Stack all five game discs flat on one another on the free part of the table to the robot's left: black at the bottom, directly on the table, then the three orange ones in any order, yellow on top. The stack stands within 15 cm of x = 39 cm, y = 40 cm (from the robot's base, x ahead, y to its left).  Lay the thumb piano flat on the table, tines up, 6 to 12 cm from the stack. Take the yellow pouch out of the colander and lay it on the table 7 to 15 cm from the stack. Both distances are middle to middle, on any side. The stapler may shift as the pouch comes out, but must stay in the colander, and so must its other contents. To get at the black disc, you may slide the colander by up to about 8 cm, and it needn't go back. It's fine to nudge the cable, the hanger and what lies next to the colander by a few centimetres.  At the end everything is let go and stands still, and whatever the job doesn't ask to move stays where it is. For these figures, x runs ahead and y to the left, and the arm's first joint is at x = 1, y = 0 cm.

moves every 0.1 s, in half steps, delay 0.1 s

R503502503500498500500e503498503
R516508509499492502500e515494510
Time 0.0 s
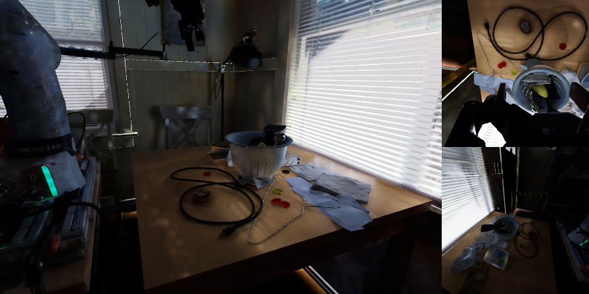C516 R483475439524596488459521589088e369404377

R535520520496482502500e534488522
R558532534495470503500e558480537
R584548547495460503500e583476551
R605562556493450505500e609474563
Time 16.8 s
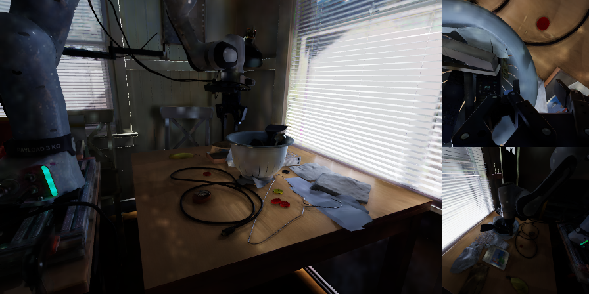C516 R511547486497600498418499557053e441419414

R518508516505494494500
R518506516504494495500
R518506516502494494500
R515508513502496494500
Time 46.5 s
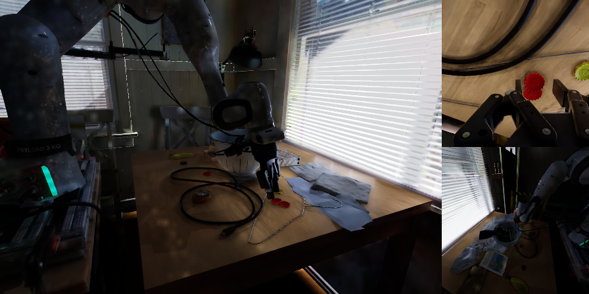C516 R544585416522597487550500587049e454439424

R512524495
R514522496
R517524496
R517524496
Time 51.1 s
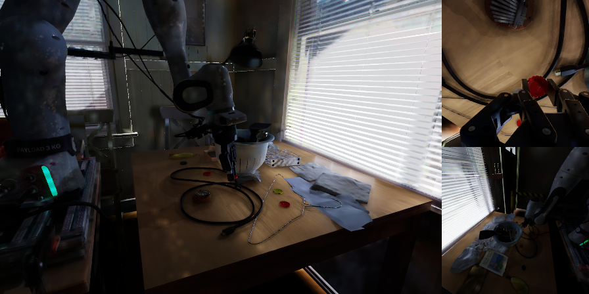C516 R508574427517598493521503598031e435419421

R363482630502454513490
R380486642501456511490
R393490648499458513490
R399494653499462513490
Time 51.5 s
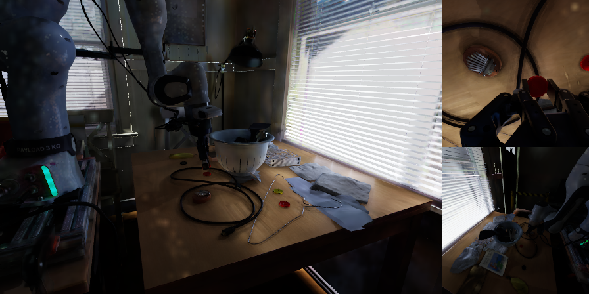C516 R487572447512599498496502600031e425414422

R408496658498462514490
R417496663497462513490
R426500664497462513490
R432508664495464512490
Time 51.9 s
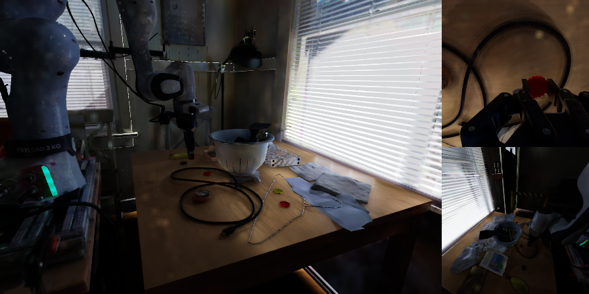C516 R470571471506600502474500597031e419414426

R448526643494470510490
R462544623492474509490
R479568598490482505490
R490584582490490502490
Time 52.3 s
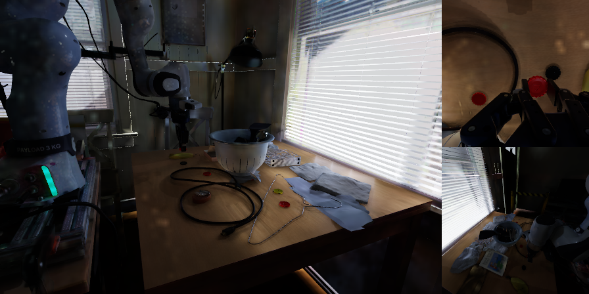C516 R459571492500600504459497591031e417417431

R497588564492494501490
R500586555492498501490
R504574541494502500490
R507560532
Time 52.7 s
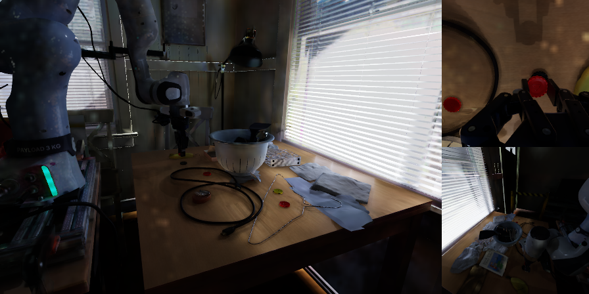C516 R457580500499600502455498589031e418424439

R509548523
R509540521
R508532518
R507526517
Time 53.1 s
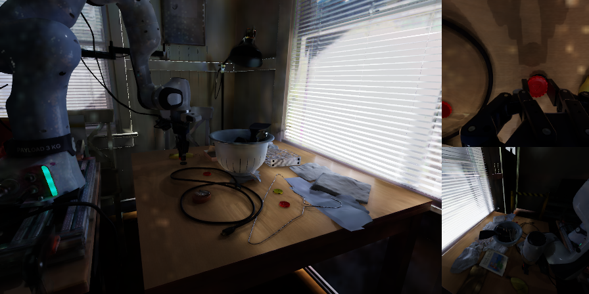C516 R457585501499600500454499589031e419428443

R505522515
R505520515
R505518515
R505518512
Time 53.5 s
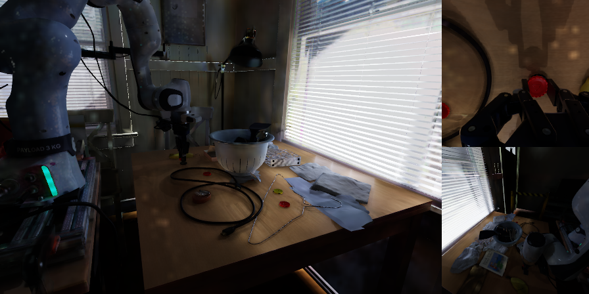C516 R457586502499600500455499589031e420429444

R505514510
R505508504
hold
hold
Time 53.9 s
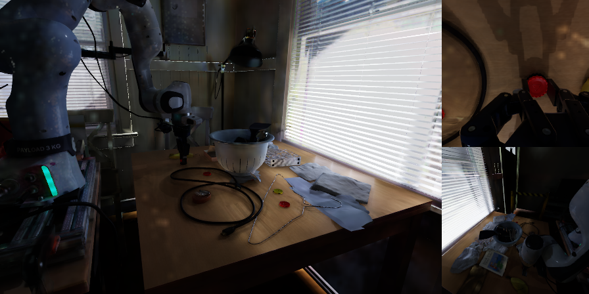C516 R458588504499600500457500590031e420431446

R500496497
R500496497
R500496497
R498496496
R498496496
R497496497
R497496497
R498496496
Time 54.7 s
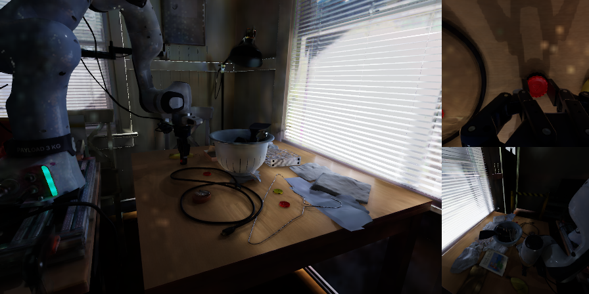C516 R458588504500600500457500590031e420432446

R497500500
R496504502
R496504502
R497504500
R500504500500500500518
R500502500500500500518
